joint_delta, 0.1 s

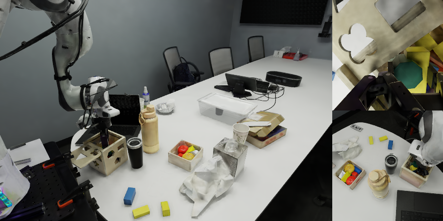R joints 12 34 6 -138 -38 157 77, 377 134 92, -12 -21 -97, 39 89 -24, 49. Camera 116 -632 675, 57 69 -45, 76 -65 -2

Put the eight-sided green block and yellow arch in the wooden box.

R499494501496501495497460
